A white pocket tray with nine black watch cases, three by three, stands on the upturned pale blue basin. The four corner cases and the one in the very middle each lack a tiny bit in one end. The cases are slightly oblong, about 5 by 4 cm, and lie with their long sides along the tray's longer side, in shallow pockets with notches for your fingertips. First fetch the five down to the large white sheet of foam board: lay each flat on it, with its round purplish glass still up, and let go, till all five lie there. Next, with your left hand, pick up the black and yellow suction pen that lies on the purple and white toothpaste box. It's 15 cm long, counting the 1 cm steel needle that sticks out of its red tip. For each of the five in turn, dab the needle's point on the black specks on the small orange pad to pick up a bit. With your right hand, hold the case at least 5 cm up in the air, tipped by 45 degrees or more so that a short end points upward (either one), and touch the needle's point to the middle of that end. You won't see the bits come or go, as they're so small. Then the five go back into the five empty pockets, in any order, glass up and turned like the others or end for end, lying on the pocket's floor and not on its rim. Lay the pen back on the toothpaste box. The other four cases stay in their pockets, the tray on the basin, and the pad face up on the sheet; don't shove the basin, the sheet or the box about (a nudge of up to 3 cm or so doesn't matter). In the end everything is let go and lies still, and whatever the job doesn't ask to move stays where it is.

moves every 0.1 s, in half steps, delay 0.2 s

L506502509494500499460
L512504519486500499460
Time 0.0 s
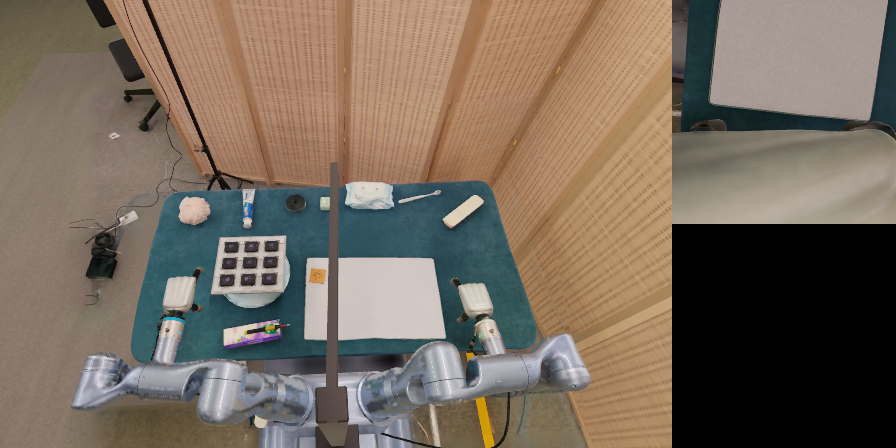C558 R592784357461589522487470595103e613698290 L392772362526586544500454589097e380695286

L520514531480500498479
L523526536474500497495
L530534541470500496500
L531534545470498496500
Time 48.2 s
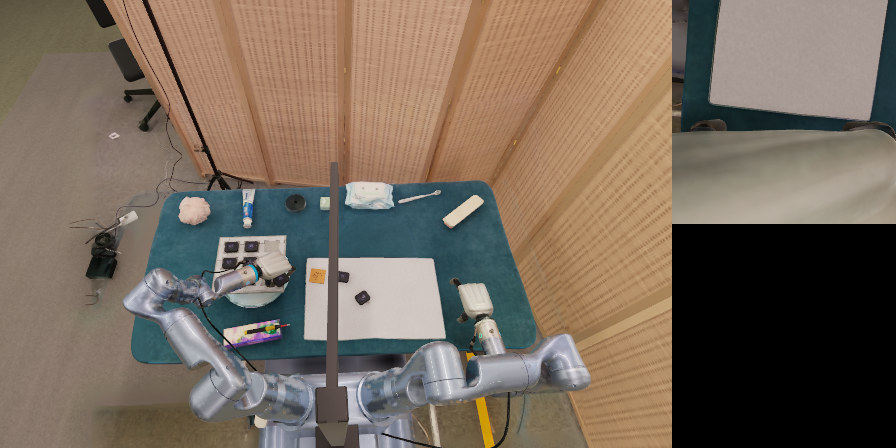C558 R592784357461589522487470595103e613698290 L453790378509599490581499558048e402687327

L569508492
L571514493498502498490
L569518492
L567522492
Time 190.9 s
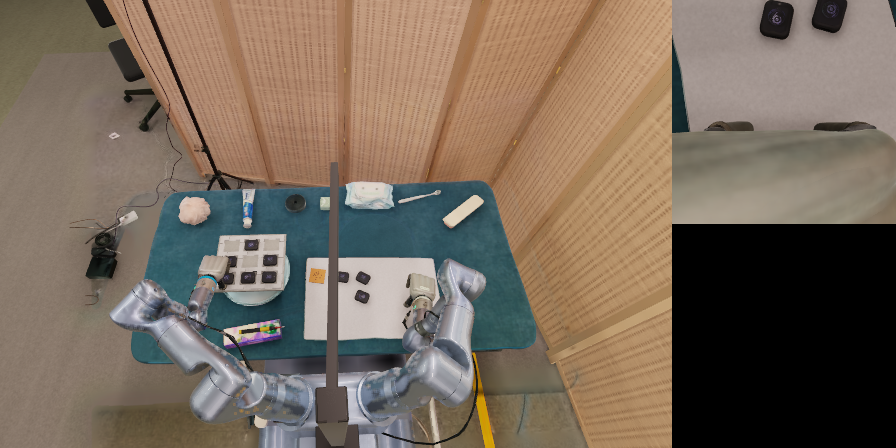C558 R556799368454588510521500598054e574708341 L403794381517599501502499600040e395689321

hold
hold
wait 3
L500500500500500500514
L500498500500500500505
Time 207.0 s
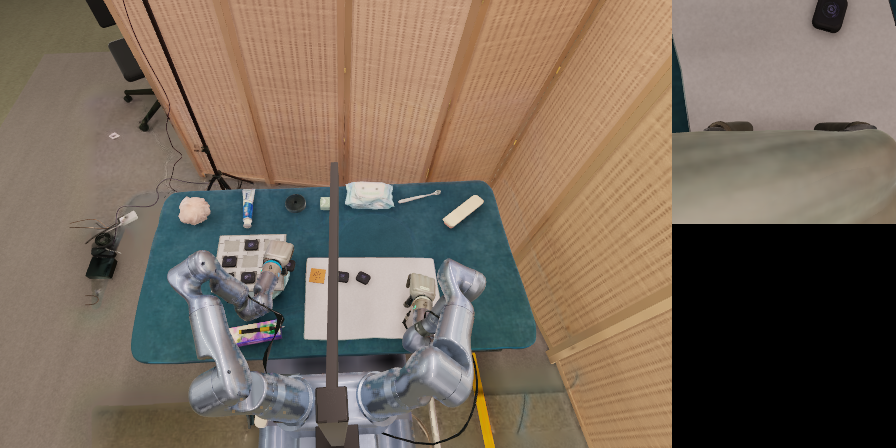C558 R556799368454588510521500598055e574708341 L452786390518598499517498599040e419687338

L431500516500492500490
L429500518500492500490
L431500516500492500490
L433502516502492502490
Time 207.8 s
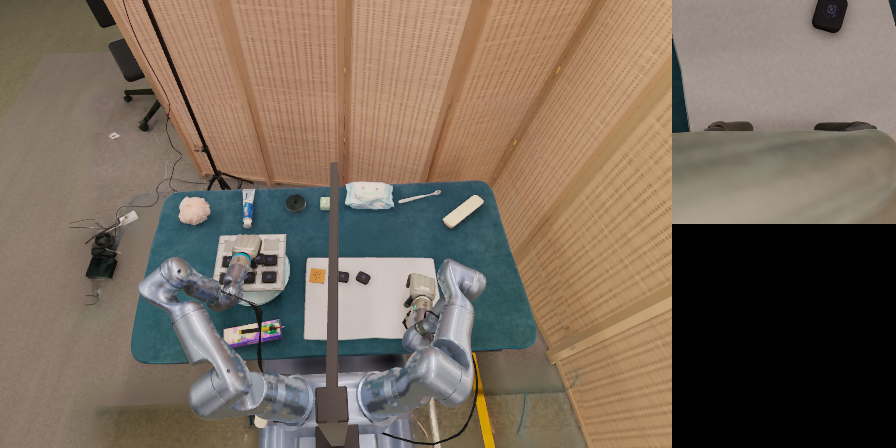C558 R556799368454588510521500598055e574708341 L427786396518598501506498600040e408684332

L476508505
L483508503
L487506501
L492510500
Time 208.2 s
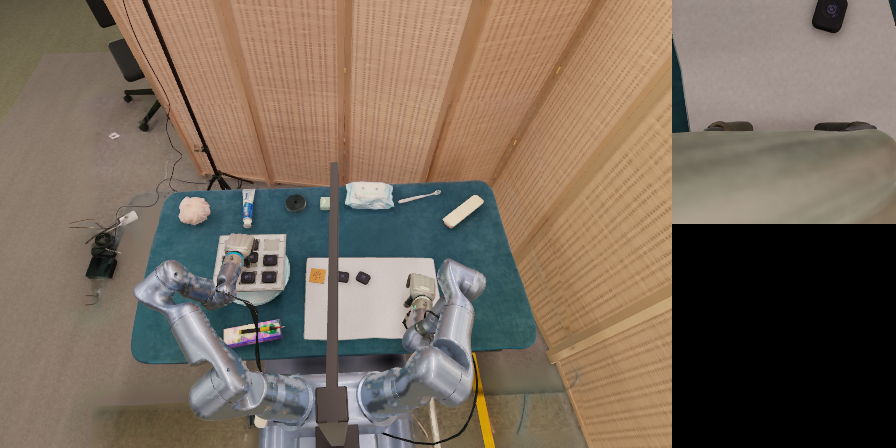C558 R556799368454588510521500598055e574708341 L422788398518598501504498600040e406685331

L496512501500498500490
L496516499
L496514501
L496506501
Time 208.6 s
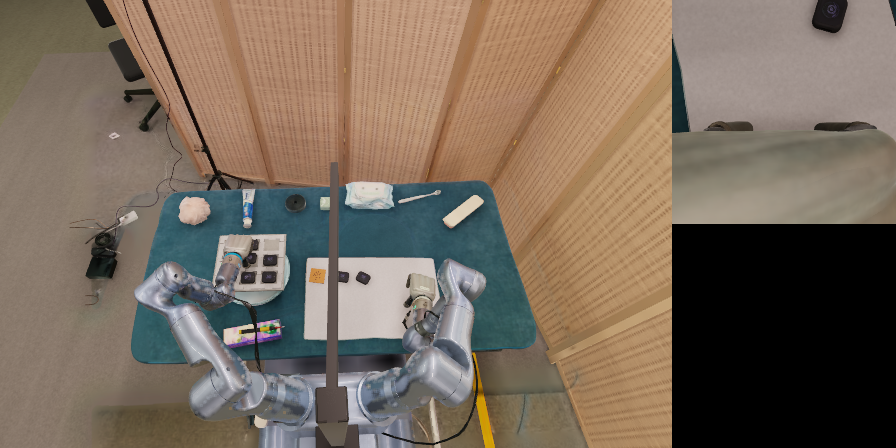C558 R556799368454588510521500598055e574708341 L421790398518598501504498600040e406687331

hold
hold
hold
L498506500
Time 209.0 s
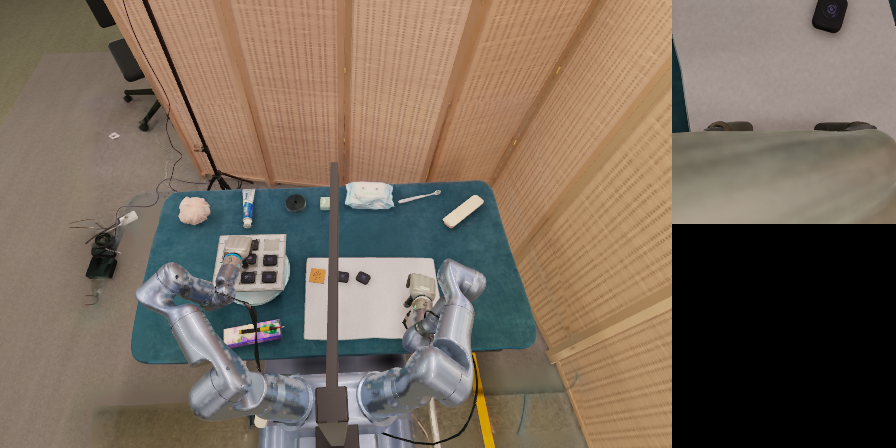C558 R556799368454588510521500598055e574708341 L421791398517598501504498600040e406689331

L498512500
L498510500
L500510500
L500512502
L500510500
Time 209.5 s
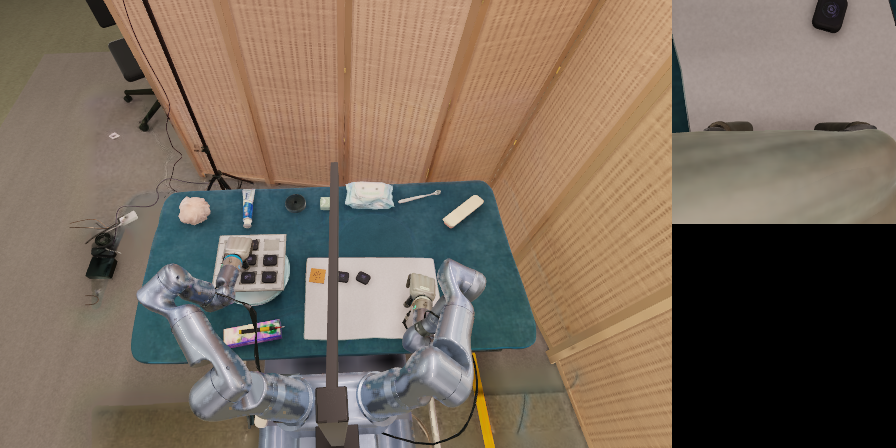C558 R556799368454588510521500598055e574708341 L421793398517598501504498600040e406690331

L498506500
L500506500
L500504500
hold
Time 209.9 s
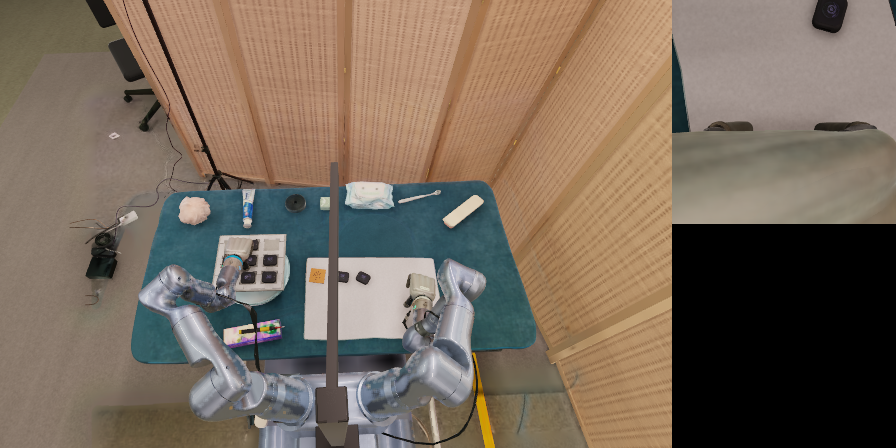C558 R556799368454588510521500598055e574708341 L421794398517598501504498600040e406691331

hold
hold
L500500500500500500514
L500500500500500500505
L500500500500500500513
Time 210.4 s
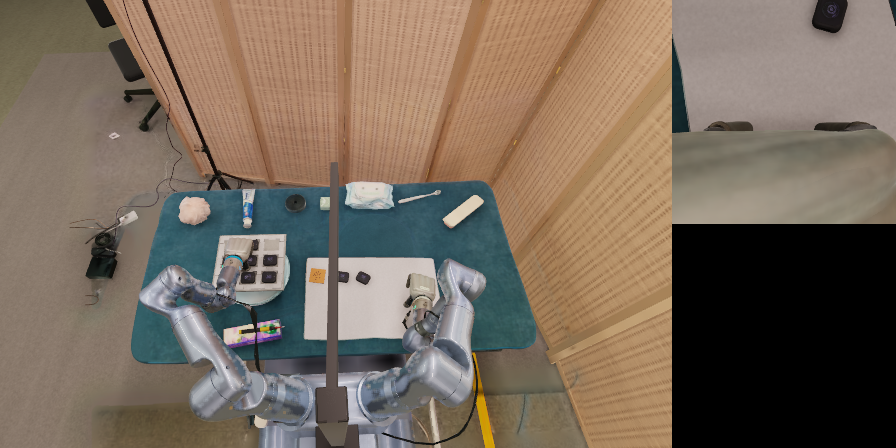C558 R556799368454588510521500598055e574708341 L421795398517598501504498600040e406692331

L500500500500500500512
L500500500500500500507
hold
hold
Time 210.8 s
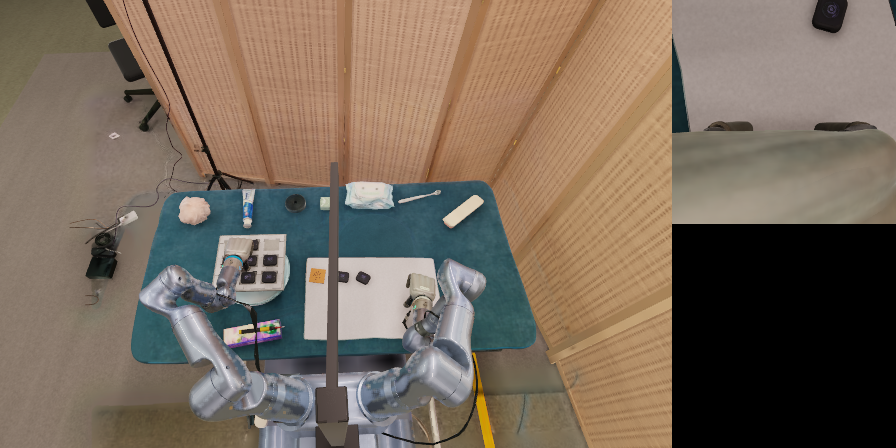C558 R556799368454588510521500598055e574708341 L421795398517598501504498600046e406691331

hold
L500492498
L500486498
L502474500
L506464501
L524464501502504500500
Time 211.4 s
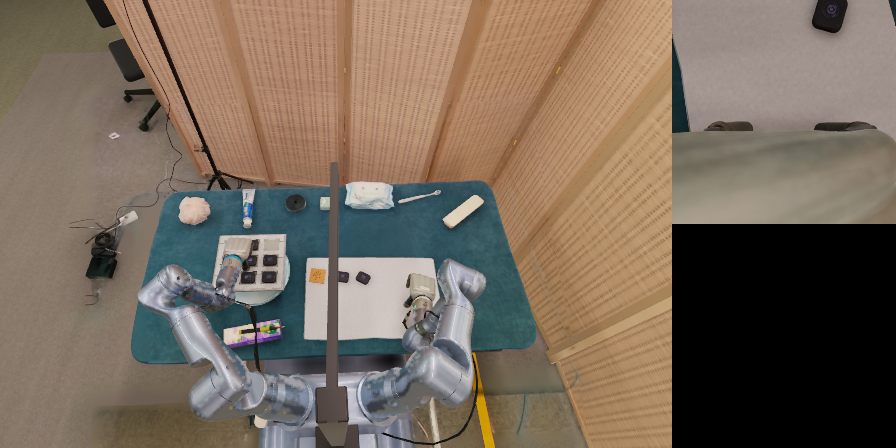C558 R556799368454588510521500598056e574708341 L420792397518598501503498600046e406689331

L543466499500506500500
L562480499500510500500
L569492500502510500500
L577504496500510500500
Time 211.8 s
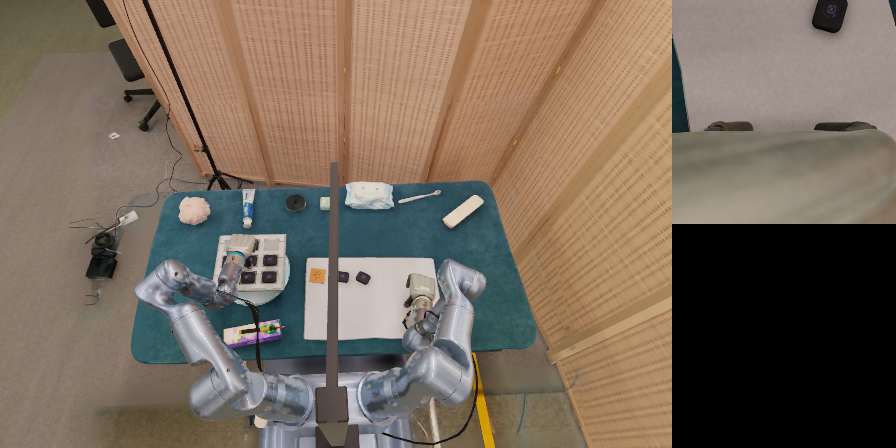C558 R556799368454588510521500598056e574708341 L427786397517599501507498600046e408685332

L577508494500512498500
L575506495500512498500
L575508495500512500500
L577508496500510500500
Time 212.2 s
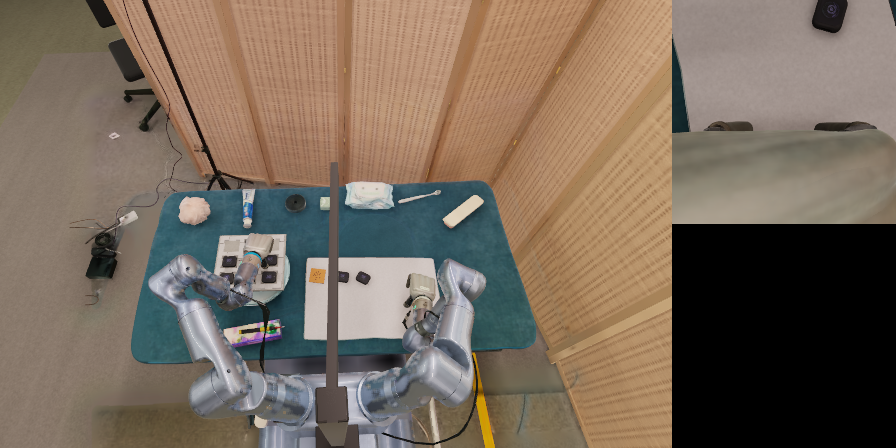C558 R556799368454588510521500598056e574708341 L441788396517599500514498599046e414686336

L575510495500510500500
L574512497500512500500
L572512497500512500500
L572514497500510500500
